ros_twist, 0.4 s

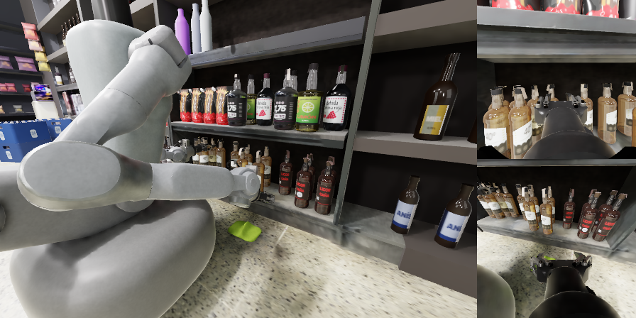R 300 -342 127, 78 20 -59, 27 -96 3, 97. L 613 192 246, 99 -9 4, -9 -100 0, 47. Camera -320 -655 517, 79 54 -29, 56 -83 0

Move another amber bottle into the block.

right_twist: {linear: {x: 0.000, y: 0.000, z: 0.000}, angular: {x: 0.00, y: 0.00, z: 0.00}}
right_gripper: {position: 0.097}
left_twist: {linear: {x: 0.030, y: -0.136, z: -0.002}, angular: {x: -0.01, y: 0.01, z: -0.09}}
left_gripper: {position: 0.048}
